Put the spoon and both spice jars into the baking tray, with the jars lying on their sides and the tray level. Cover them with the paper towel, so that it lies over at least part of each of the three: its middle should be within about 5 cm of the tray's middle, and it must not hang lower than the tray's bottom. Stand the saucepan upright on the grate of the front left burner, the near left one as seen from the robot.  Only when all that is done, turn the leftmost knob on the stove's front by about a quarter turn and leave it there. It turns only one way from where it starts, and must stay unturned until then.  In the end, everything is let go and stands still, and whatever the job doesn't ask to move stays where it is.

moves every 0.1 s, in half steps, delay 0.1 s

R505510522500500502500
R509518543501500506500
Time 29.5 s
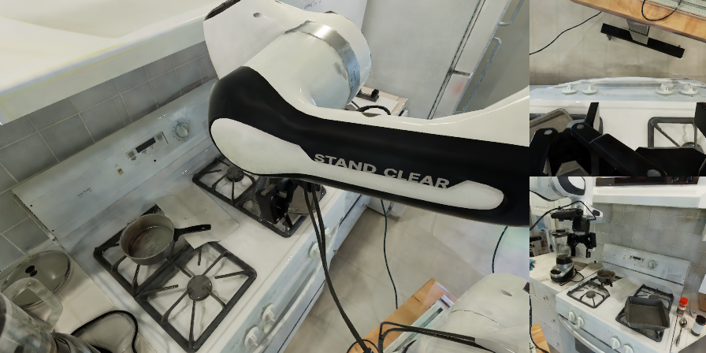C546 R519612334529596499440518422085e592546263

R518534582501500510500
R528546613501500512500
R538558643502500516500
R539566658502500518500
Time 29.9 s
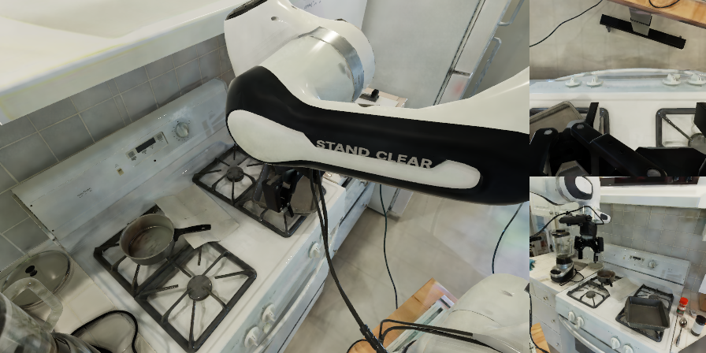C546 R521616344524597499438515423085e591546265

R540570666502500518500
R541570668504498518500
R539570669504498518500
R539570671504498518500
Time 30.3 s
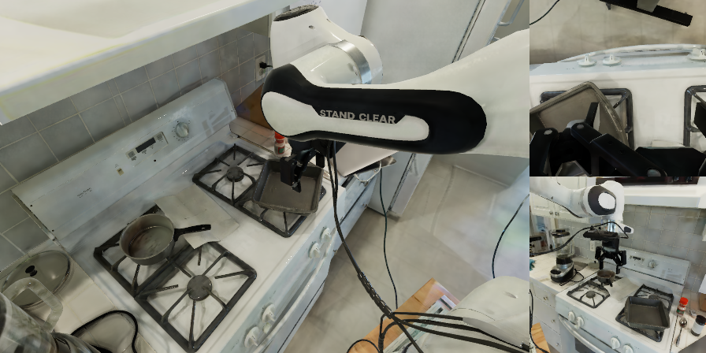C546 R527628371513599501435509425085e587544275

R537568671504498518500
R535566675504498518500
R530564678502498518500
R526564678500498520500
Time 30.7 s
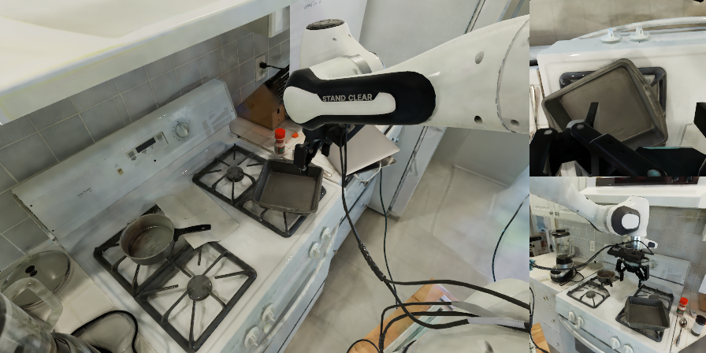C546 R534638392505600503434506425085e582543286

R524564682501498522500
R525564686503498522500
R525566686503500522500
R525570686503500522500
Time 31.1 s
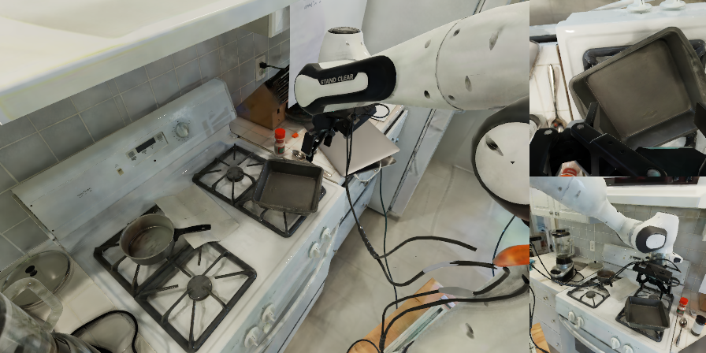C546 R540648416495600504433500426085e576547304

R522578679504498520488
R521588673504498520488
R517598657504498520473
R514606645505498522483
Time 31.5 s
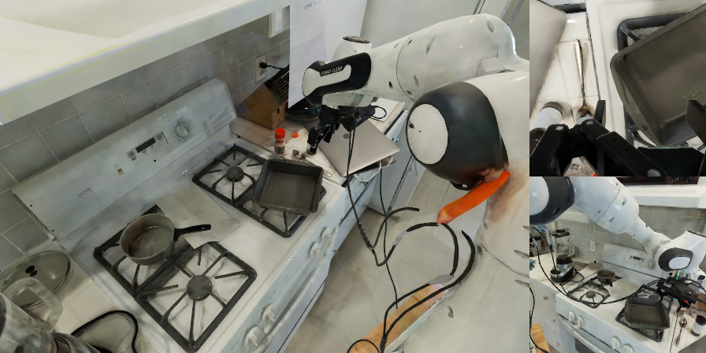C546 R545662441485599505432493427073e571557326

R509606626506498519466
R506604612506498519475
R499582591506498515475
R495562575506498513484
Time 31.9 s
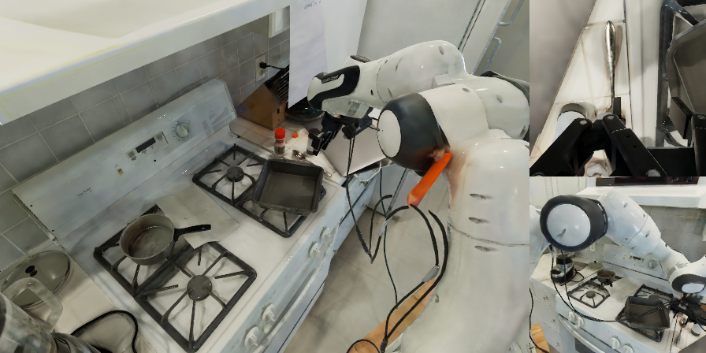C546 R548678453478597506432489427042e571568339

R493530555505496511493
R489506540505496509500
R489492529505498507500
R491486521505498505500
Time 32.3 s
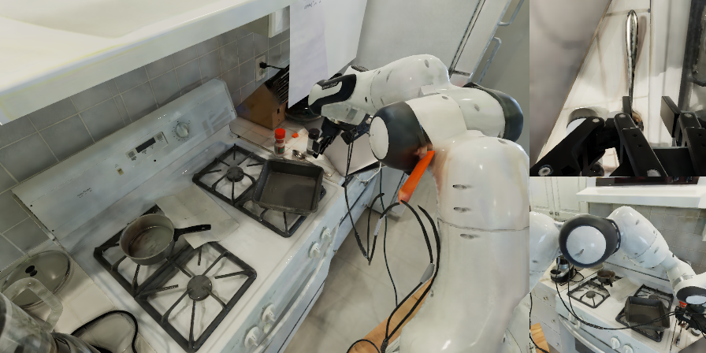C546 R549685459475597506433488427030e571575346

R490488517505498505500
R492490515503498506500
R495494511
R499498508
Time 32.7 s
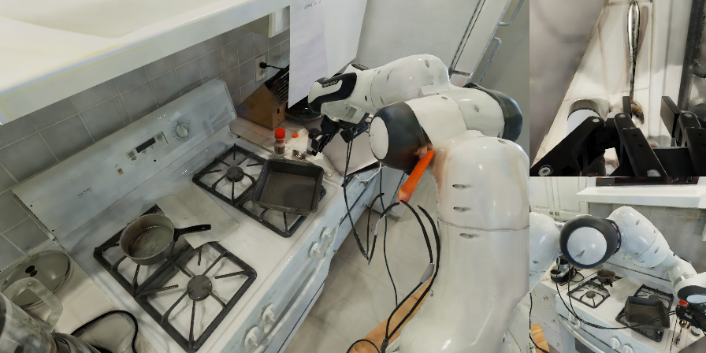C546 R548684461474596508433488427030e572575346

hold
hold
hold
R498500496
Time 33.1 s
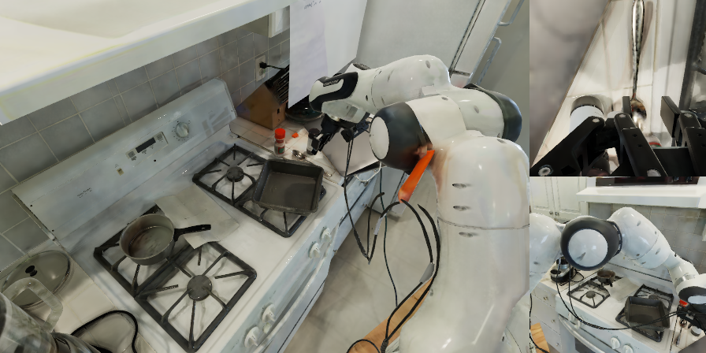C546 R548684462473596508434487426030e572576347

R500498496
R500498496
R500498496
R502498498
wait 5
R498506500499500492500
R496514502498500484500
R493530505494498470500
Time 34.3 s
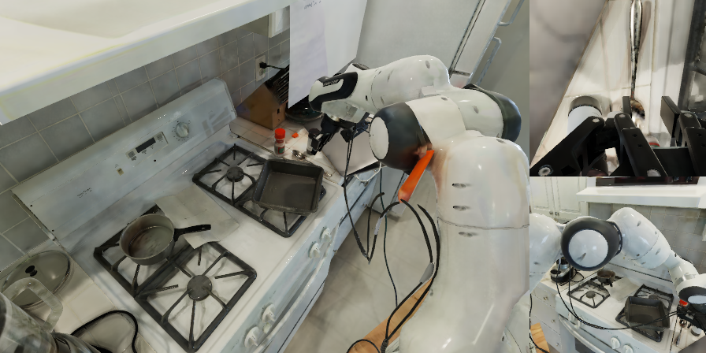C546 R547684461473596507434487426030e571576347

R489542509493500461500
R488558516493500457500
R488564520495502458500
R497558523496502464500
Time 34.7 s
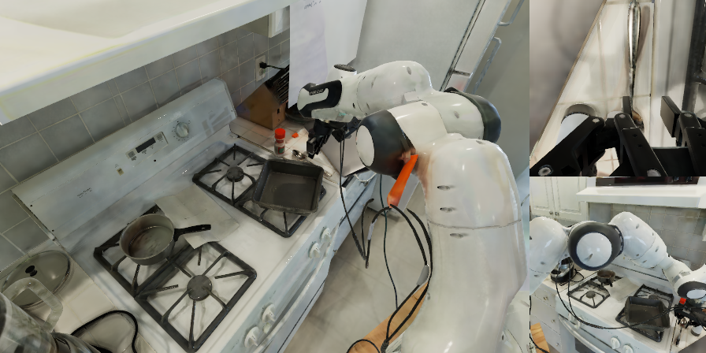C546 R545689460487599503434493425030e567580348

R505550522499502474500
R511540521500502484500
R512532517503504488500
R514526512503504490500
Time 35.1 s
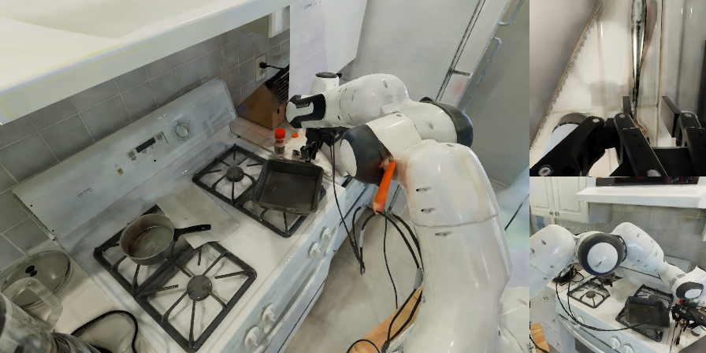C546 R544697462496600501435498424030e562586351

R509518511503504492500
R507516511503504492500
R506514513503504492500
R506516513505504491500
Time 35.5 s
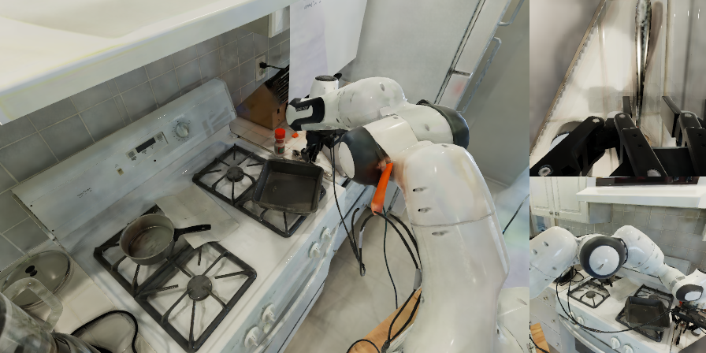C546 R544699461496600500434498424030e562588352

R508516513505504491500
R507516511505502491500
R506516513505502493500
R506514515505502493500
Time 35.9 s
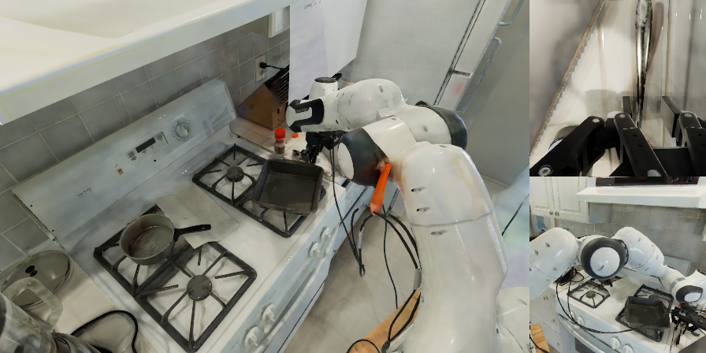C546 R544700461497600499434497425030e562589353

R506510515505502493500
R506508515505502493470
R506508515505502493470
R506508513505502493473
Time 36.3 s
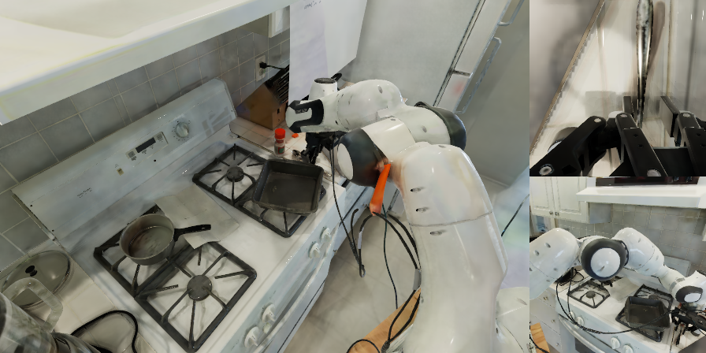C546 R544701461497600499434498425018e562589353

R506508513505502493482
R503508512505504493491
R503508508503502496495
R501508506503502496495
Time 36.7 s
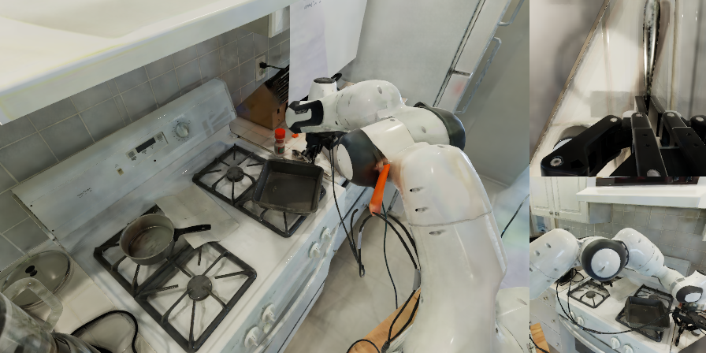C546 R545701463499600501434500425006e561590353

R500508504502502498495
R500508502
R500508502
R500508500
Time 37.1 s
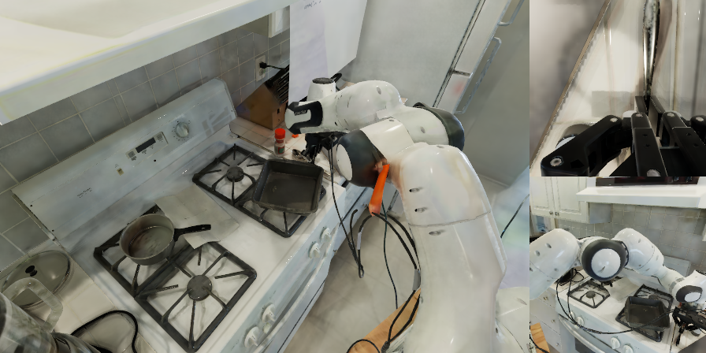C546 R545701463499600501433501425005e561590353

R502508500
R502508500
R502508500
R502508500
R502508500
R502508500
R502508500
R502508500
R502508500
R505478495500496500495
R511448491500492500495
R516402484500486500495
R521358475500482500495
R517330458498472502495
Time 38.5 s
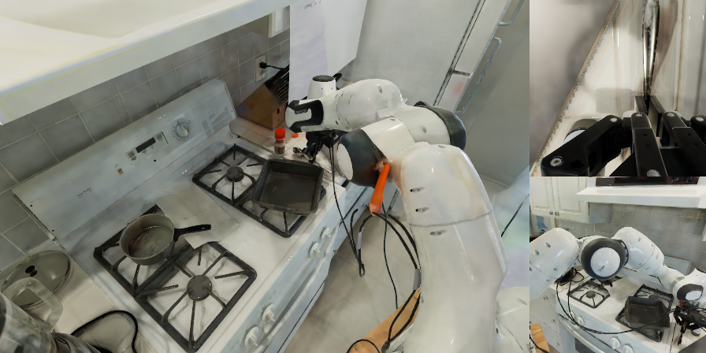C546 R546695465501600504435504424006e562587351

R512364450494476503495
R510368434492472503495
R494410418492462503495
R478436406492452503495
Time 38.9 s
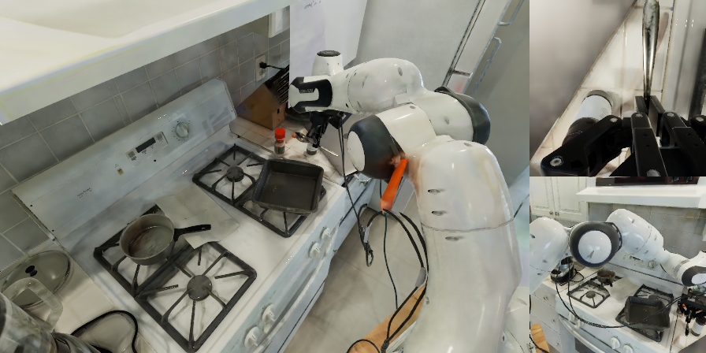C546 R548676463501600505445505417005e564578346

R461460396492444503495
R452474391492440503495
R449480393494440503495
R451480397496438502495
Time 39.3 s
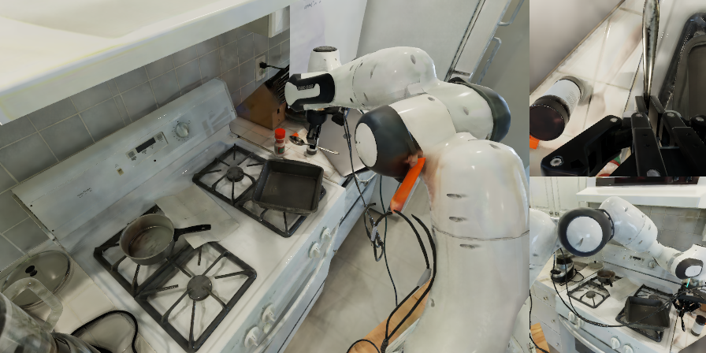C546 R542673454501600502465502406005e564571341

R453480399498438504495
R455478399498438504495
R457476398498438504495
R460476400498440504495
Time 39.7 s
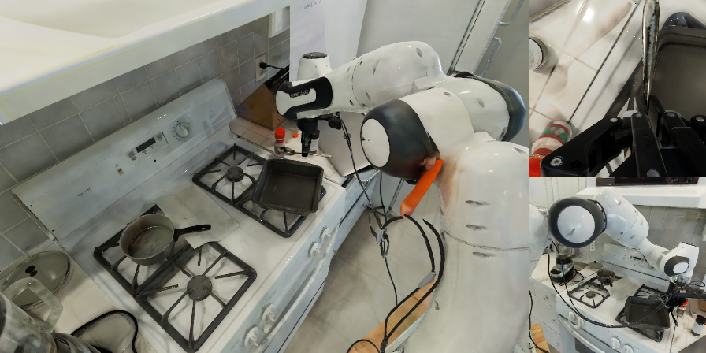C546 R534674444500600501492501400005e563566336

R460476400500440504495
R460476400500438502495
R460478400500438502495
R458478400500438502495
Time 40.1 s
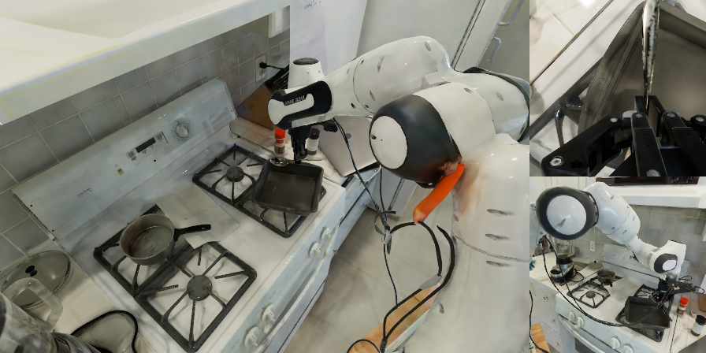C546 R525674433499600501524501403005e564561330

R465502408500444502495
R469526415500448502495
R484530431500460502495
R496546450500474502495
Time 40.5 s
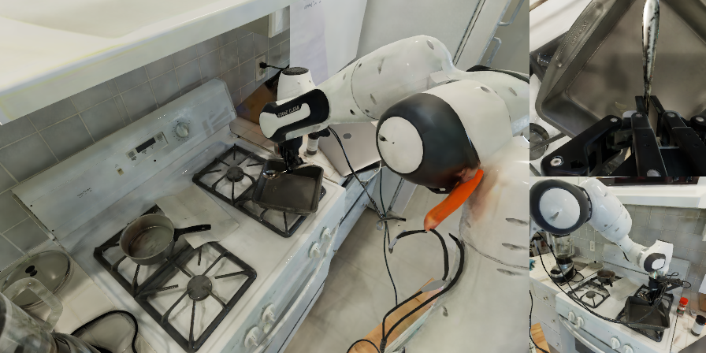C546 R519676425499600501544501410005e563559327

R504550465500484502495
R505552475500488502495
R504550481498490502495
R502540484498492502495
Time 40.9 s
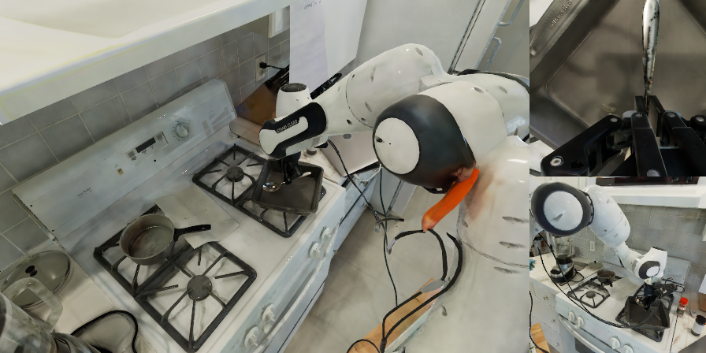C546 R519685421499600501549501413006e563560328

R502530486498492502495
R502520486500492502495
R502514486500492502495
R502510486500492502495
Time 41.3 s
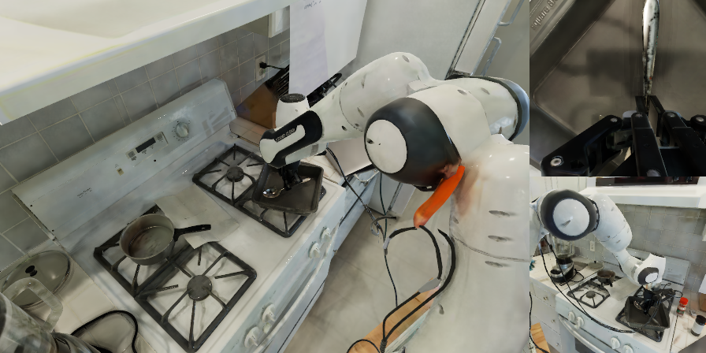C546 R519692421499600500549501413006e561563331

R502508486500494502495
R502508486500494502495
R502508486498494502495
R502504484498494502495
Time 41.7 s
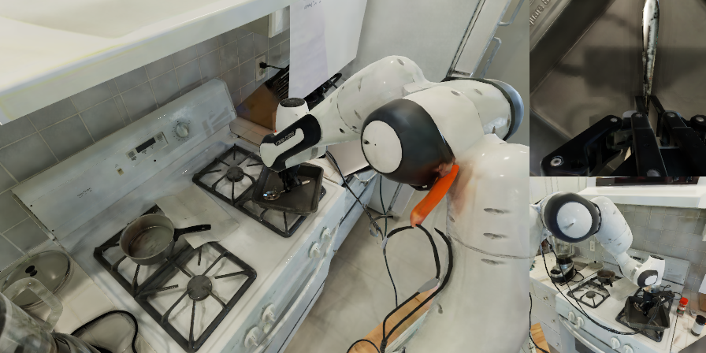C546 R519695421499600501550501413006e561564332

R502498486498494502495
R502498486498494502495
R502498486498494502495
R502498486498494502495
R502498486498494502521
R502498486498494502521
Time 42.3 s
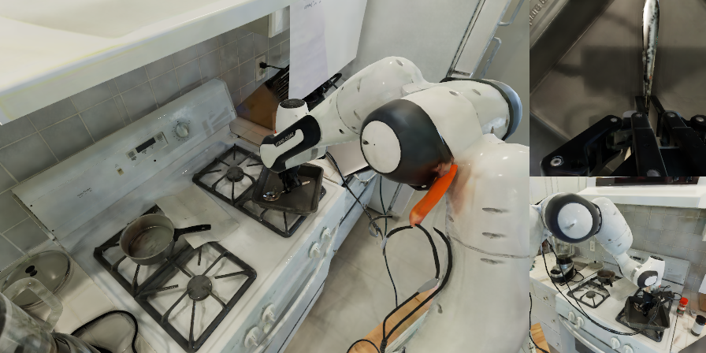C546 R519696421499600501550501413006e561564332

R502498486498494502520
R502498484498494502511
R502498486
R504498485
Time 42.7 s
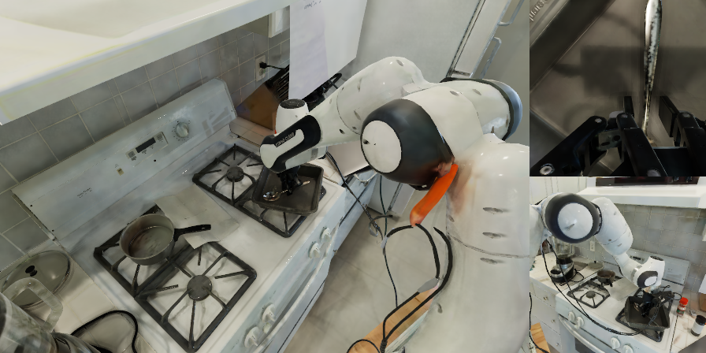C546 R519696421499600501552501414027e561564332

R504498485
R503498488
R501498492
R500498496
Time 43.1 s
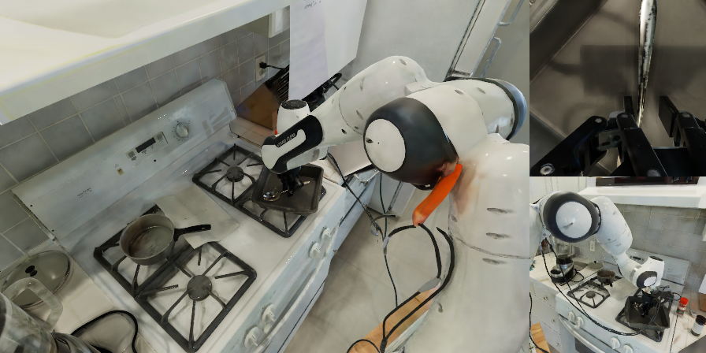C546 R519696420498600500553501415026e562563332

hold
hold
hold
hold
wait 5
